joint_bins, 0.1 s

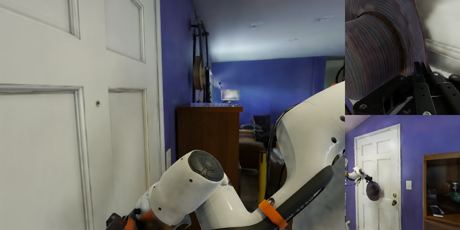R joints -7 -28 47 -147 -17 161 134, -320 447 -278, -5 68 -74, -21 71 67, 7. Camera -619 115 106, 87 47 -13, 47 -88 -3

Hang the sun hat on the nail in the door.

128 128 128 128 128 128 128 0
